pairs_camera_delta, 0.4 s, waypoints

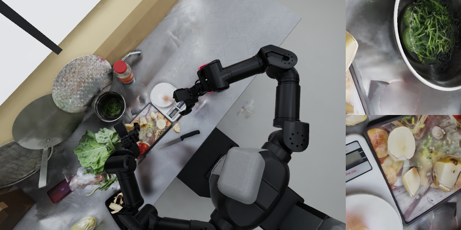R 19 -52 1081, -49 30 82, -36 -92 12, 88. L -259 68 1108, -25 -39 88, 89 -45 5, 64. Camera 1191, 0 -13 -99

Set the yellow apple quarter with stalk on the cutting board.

R: position x=+0 y=+0 z=+0 rotation rx=+0.0 ry=-0.1 rz=+0.0 grip=+1 | L: position x=-1 y=+29 z=+25 rotation rx=-0.5 ry=+0.4 rz=+6.7 grip=-7
